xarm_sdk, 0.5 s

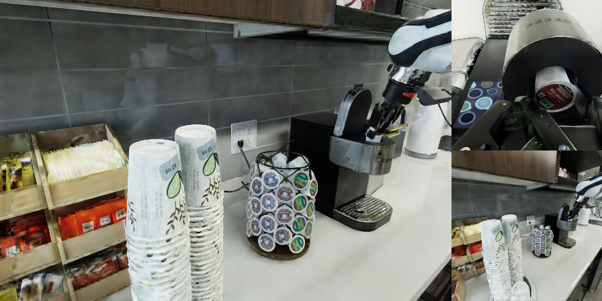R 591 -291 315, 32 2 -95, -2 100 1, 47. Camera 179 529 528, 80 -52 -31, -55 -84 -1
arm.set_servo_cartesian([590.7, -290.6, 315.4, 179.4, 18.5, -179.0])
arm.set_gripper_position(449)

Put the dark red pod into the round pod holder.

arm.set_servo_cartesian([591.8, -288.3, 309.8, 179.8, 19.7, -178.9])
arm.set_gripper_position(357)
